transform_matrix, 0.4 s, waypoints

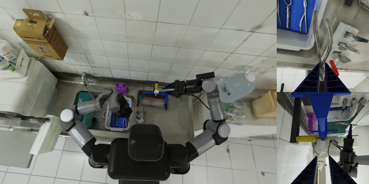R 411 -162 453, 7 79 -61, -100 9 0, 25. L 260 88 272, -11 -25 -96, 30 -93 21, 12. Camera 53 12 1326, 37 0 -93, 2 -100 1
right matrix: -0.052 -0.996 0.075 0.411 -0.610 0.091 0.788 -0.162 -0.791 -0.005 -0.612 0.453; gripper: 0.025
left matrix: 0.946 0.303 -0.112 0.260 0.268 -0.931 -0.249 0.088 -0.179 0.206 -0.962 0.272; gripper: 0.012

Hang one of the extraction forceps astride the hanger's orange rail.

right matrix: -0.050 -0.996 0.075 0.411 -0.610 0.090 0.788 -0.163 -0.791 -0.006 -0.612 0.452; gripper: 0.026
left matrix: 0.447 0.857 -0.255 0.271 0.630 -0.504 -0.591 0.018 -0.636 0.103 -0.765 0.332; gripper: 0.000
